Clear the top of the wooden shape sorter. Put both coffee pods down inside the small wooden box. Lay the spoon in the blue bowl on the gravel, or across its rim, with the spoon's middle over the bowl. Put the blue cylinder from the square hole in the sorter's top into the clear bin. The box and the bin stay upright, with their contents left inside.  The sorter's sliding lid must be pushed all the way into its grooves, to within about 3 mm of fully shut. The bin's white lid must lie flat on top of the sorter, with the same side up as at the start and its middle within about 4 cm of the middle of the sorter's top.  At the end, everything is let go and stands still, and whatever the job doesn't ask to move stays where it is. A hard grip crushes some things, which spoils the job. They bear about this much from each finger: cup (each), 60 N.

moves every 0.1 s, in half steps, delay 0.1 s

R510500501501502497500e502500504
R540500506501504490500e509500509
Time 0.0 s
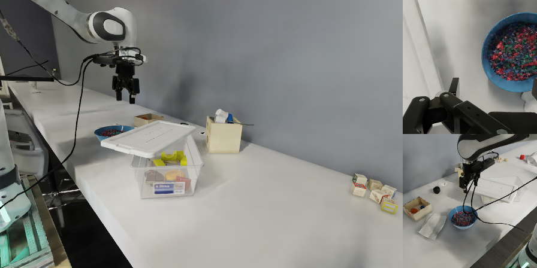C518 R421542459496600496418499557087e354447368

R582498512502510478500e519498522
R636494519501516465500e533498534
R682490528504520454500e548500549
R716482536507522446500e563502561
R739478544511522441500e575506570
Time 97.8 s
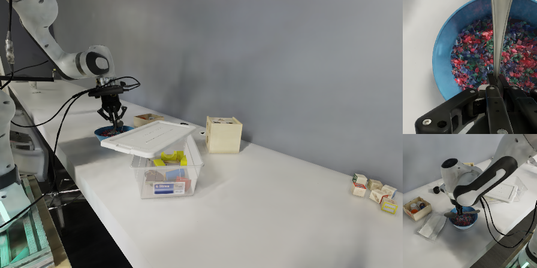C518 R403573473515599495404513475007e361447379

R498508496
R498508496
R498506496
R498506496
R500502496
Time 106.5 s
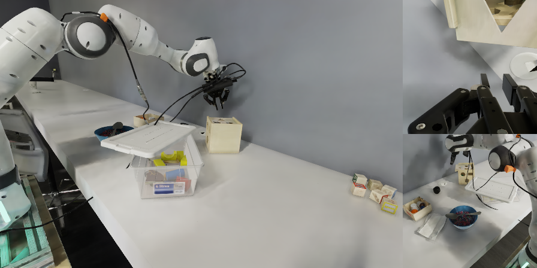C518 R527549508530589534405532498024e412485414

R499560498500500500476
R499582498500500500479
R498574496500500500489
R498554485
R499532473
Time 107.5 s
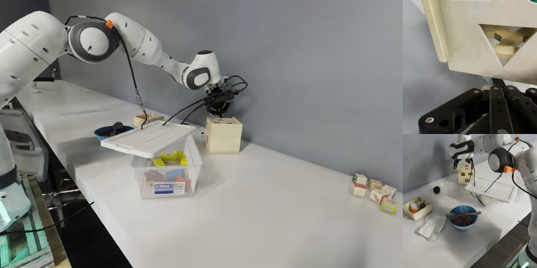C518 R530563504531589534406533498000e414488413

R482494467
R480494468
R481496469
R481496469
R481496474
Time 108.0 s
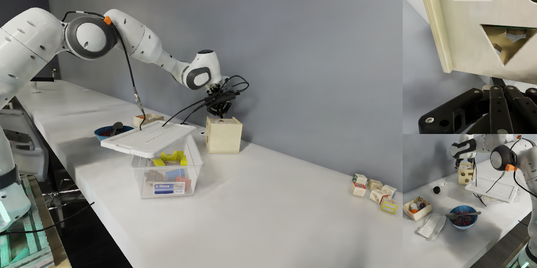C518 R531562500531589534406533498000e414485411

R481496478
R480496484
R481496486
R482498487
R484502488
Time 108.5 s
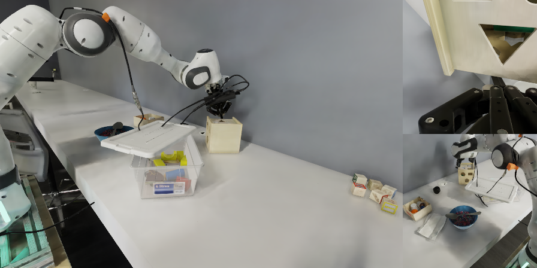C518 R530561498531589535406533498000e414484410

R489506492
R495508496
R501508497
R504506498
R506504499
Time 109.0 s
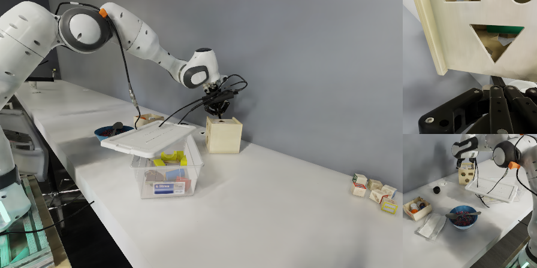C518 R528561497530589534405532497000e412481409

R506502499
R504502500
R505502502
R505502502
R504502503
R500458504
R494414506
R469410490496504505540
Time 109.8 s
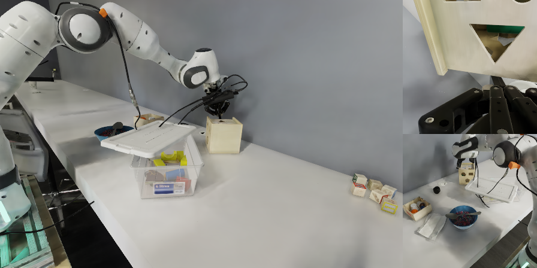C518 R528561496530589534405532498000e412481409

R441420468493508508540
R420442450489512513540
R427470451488512511534
R418484442488514511525
R411490437488516511517
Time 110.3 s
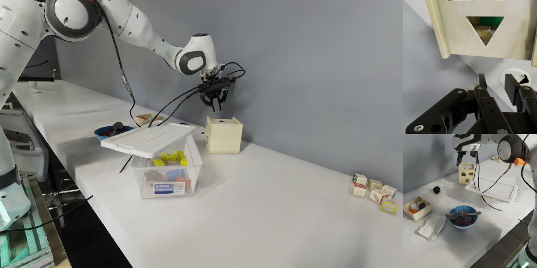C518 R522549493528590533405530499033e406472405

R402490430486518512508
R417488441488514511500
R413482438488514511500
R409482434488516511500
R403482428486518512500
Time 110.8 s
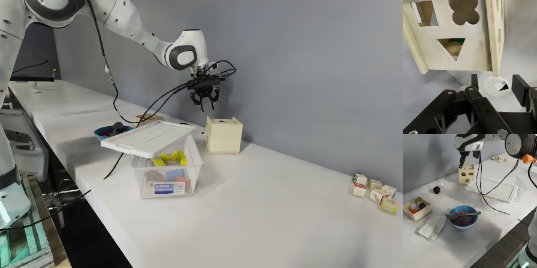C518 R511548486525593528403525504046e399465401

R417484441490516510500
R414482440490516510500
R412482436490516510500
R404482430488518511500
R420482441489514509500
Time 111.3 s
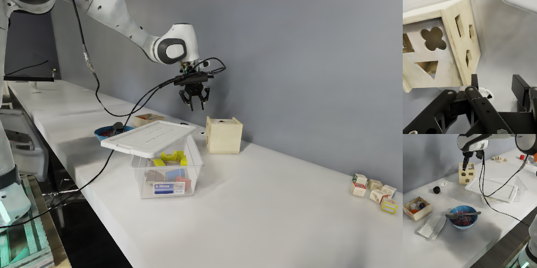C518 R497547476520595522402519510046e389457394

R417480441489516509500
R415480437490516510500
R408480432488518511500
R423480444489516509500
R422478440489516509500
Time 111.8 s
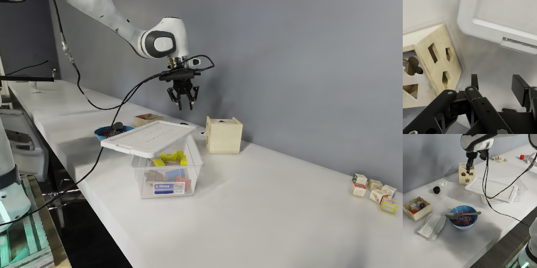C518 R486545468516597517402513515046e381452388

R419478440489516509500
R410478433489518509500
R426480445490516508500
R423478444490516508500
R420478441490516508500
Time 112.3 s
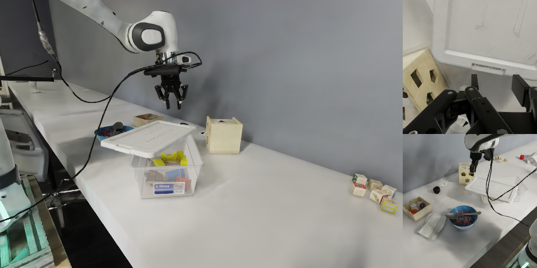C518 R472543458511599511403508522046e372449381

R412478436489516509500
R427478447491514505500
R424476446491514505500
R421476443491514505500
R416478439489516506500
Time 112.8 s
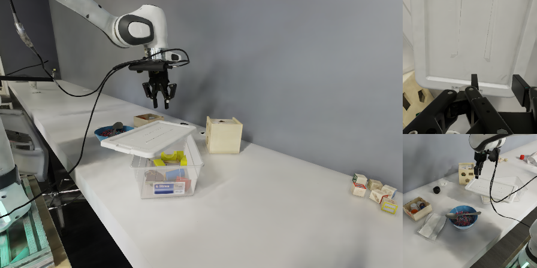C518 R460542449505600507404503528046e364447374

R428478448490514503500
R435478452492512502500
R444480456492512502500
R450482459492512502500
R456482462492510502500
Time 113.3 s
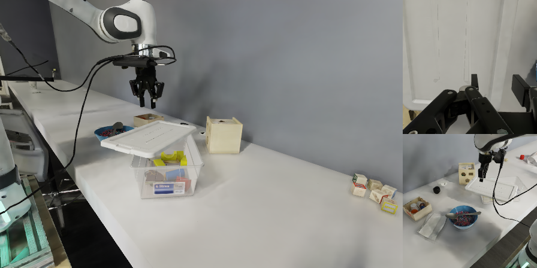C518 R449540442501600504405500532046e356447367

R462482468493510499500
R469482473493508499500
R473482476493508499500
R476484477493508499500
R479484478493508499500
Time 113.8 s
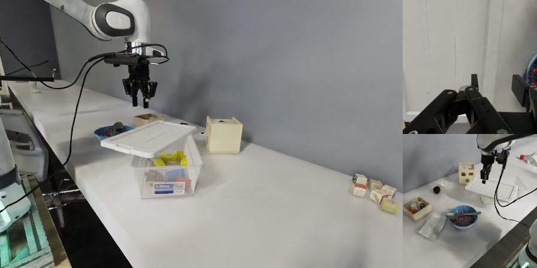C518 R443540438499600503406498534046e351448363

R479484478493508499500
R484484479494508497500
R489484483494508497500
R492484486494508497500
R495484487494506497500
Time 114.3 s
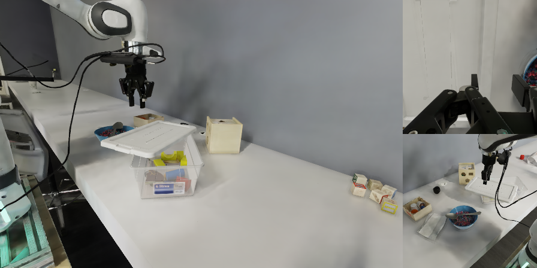C518 R441539437499600502407498535046e349448362

R495486487494506497500
R496486489494506497500
R497486490496506497500
R497490495
R501494497
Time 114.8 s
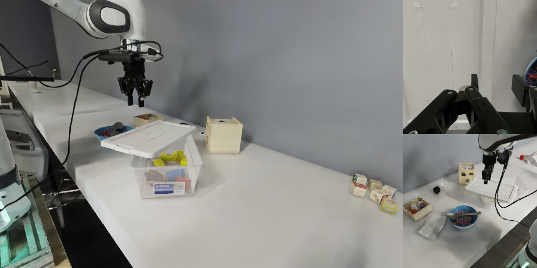C518 R440538435500600500407500538046e348448361

hold
hold
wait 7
R498532501
R497560499
R496584500500498500500
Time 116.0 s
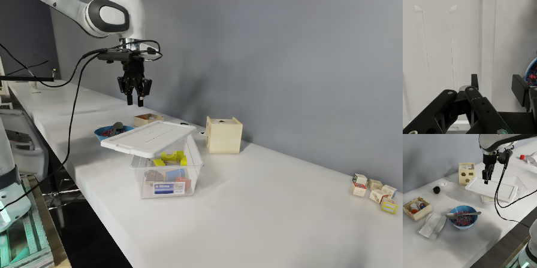C518 R440539434499600499408500539046e348448361

R499580503
R502574504
R506560506
R506550506504498495500
R507544505504498495500
